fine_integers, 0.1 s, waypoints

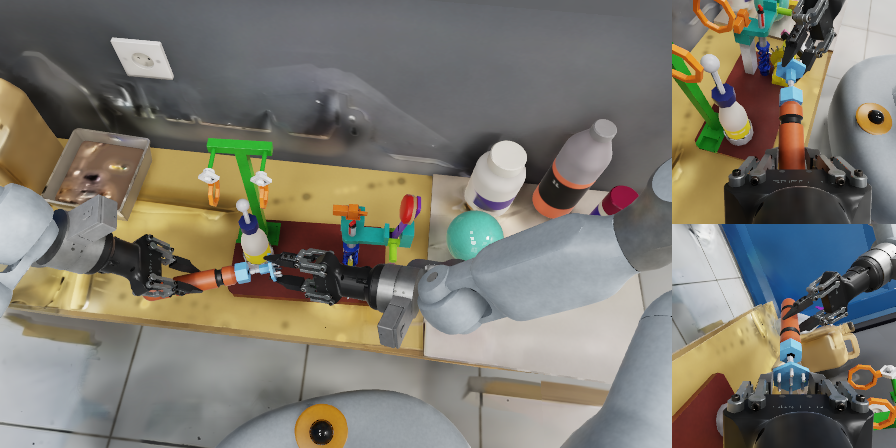R 432 21 191, 48 84 -27, 41 6 91, 41. L 441 147 186, -6 -57 -82, -100 5 5, 32. Camera 84 -4 991, 45 -10 -89, -23 -97 0
43247,2131,19108,10034,22019,18264,4140,44096,14668,18562,18274,-18870,5216,3172

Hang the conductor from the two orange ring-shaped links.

43378,2516,19229,10042,22000,18283,0,44099,14662,18573,18453,-18822,5179,0
